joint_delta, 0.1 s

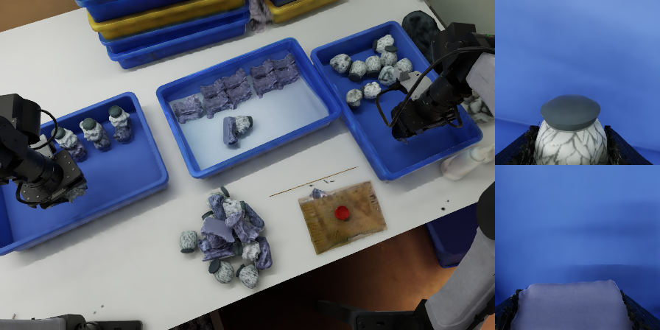R joints -7 124 104 -70 0 -26, 413 -362 69, -1 -1 -100, 32 -95 0, 59. L joints 10 97 67 -60 0 -28, 286 360 69, -1 0 -100, 61 -79 0, 43. Camera 103 2 702, 35 -1 -94, -2 -100 0

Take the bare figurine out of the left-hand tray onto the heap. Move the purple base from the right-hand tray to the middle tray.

R501501505495501500493 L499501506493501501494
